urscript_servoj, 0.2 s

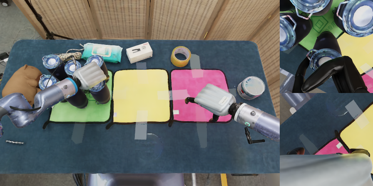R joints 58 -41 -5 -91 -115 45 35, 405 -232 229, -20 16 -97, 63 78 0, 93, tips -11 77 136, -19 155 142, -27 81 91, -40 84 74, -56 80 64. L joints -56 -66 -28 -77 117 8 -11, 518 170 178, -11 -9 -99, 70 -72 -1, 74, tips 21 82 132, 34 142 144, 34 79 85, 49 83 74, 61 81 59. Camera 229 -18 865, 35 1 -94, 3 -100 0
servoj([1.0108, -0.7126, -0.0854, -1.5892, -2.0004, 0.7787, 0.6057]) # right
rq_move(24) # right
set_thumb([-0.011, 0.077, 0.136]) # right
set_index([-0.019, 0.155, 0.142]) # right
set_middle([-0.027, 0.081, 0.091]) # right
set_ring([-0.040, 0.084, 0.074]) # right
set_little([-0.056, 0.080, 0.064]) # right
servoj([-0.9830, -1.1574, -0.4898, -1.3465, 2.0388, 0.1406, -0.1840]) # left
rq_move(69) # left
set_thumb([0.021, 0.082, 0.132]) # left
set_index([0.034, 0.142, 0.144]) # left
set_middle([0.034, 0.079, 0.085]) # left
set_ring([0.049, 0.083, 0.074]) # left
set_little([0.061, 0.081, 0.059]) # left

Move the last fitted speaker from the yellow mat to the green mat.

rq_move(9) # right
set_thumb([-0.011, 0.078, 0.136]) # right
servoj([-0.9707, -1.1513, -0.5087, -1.3448, 2.0438, 0.1319, -0.1806]) # left
rq_move(118) # left
